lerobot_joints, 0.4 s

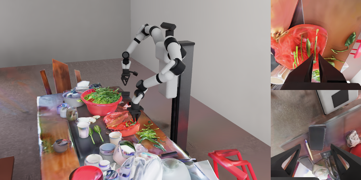R joints -67 91 -100 -100 -63 -35 -20, 198 -414 119, 0 -1 -100, 42 91 -1, 89. L joints -46 60 -79 -116 -6 47 -44, 324 209 58, -1 0 -100, -100 -2 1, 14. Camera 845 1713 860, -31 -89 -34, -94 33 0
{"right_j1.pos": -67.3, "right_j2.pos": 90.8, "right_j3.pos": -99.9, "right_j4.pos": -100.2, "right_j5.pos": -62.9, "right_j6.pos": -34.9, "right_j7.pos": -19.7, "right_grip.pos": 99, "left_j1.pos": -45.9, "left_j2.pos": 60.0, "left_j3.pos": -79.4, "left_j4.pos": -116.0, "left_j5.pos": -5.9, "left_j6.pos": 46.9, "left_j7.pos": -44.2, "left_grip.pos": 16}

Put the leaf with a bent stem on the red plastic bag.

{"right_j1.pos": -67.3, "right_j2.pos": 90.8, "right_j3.pos": -99.9, "right_j4.pos": -100.2, "right_j5.pos": -62.9, "right_j6.pos": -34.9, "right_j7.pos": -19.7, "right_grip.pos": 100, "left_j1.pos": -52.4, "left_j2.pos": 66.0, "left_j3.pos": -92.4, "left_j4.pos": -125.7, "left_j5.pos": -17.7, "left_j6.pos": 39.5, "left_j7.pos": -45.8, "left_grip.pos": 41}
